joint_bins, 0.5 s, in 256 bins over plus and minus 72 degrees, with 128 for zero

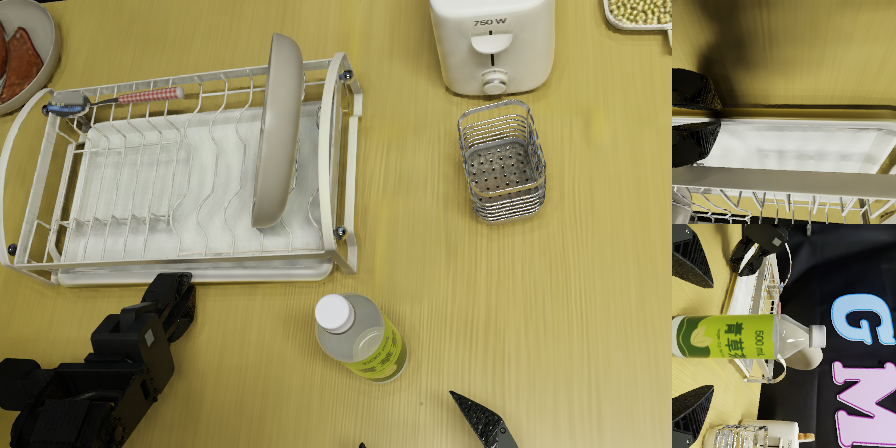R joints 35 -30 29 -84 -2 -56 -4, 220 -100 92, 84 54 0, 54 -84 0, 92. L joints 11 36 -50 -120 113 -60 25, 360 187 20, 74 4 -67, 67 3 75, 9. Camera 168 -207 718, 34 27 -90, 9 -96 -26

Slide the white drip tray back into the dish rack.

128 128 128 128 128 128 128 255 128 128 128 128 128 128 128 0
